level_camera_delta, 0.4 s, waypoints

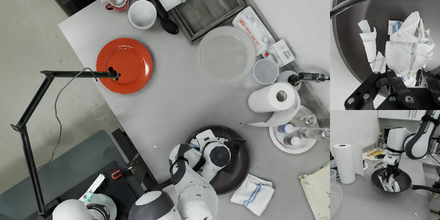R 181 1401 -100, 0 100 0, -32 0 -95, 36. Camera 1473, 0 100 5, 100 0 0

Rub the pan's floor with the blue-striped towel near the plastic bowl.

R530502460500500500464
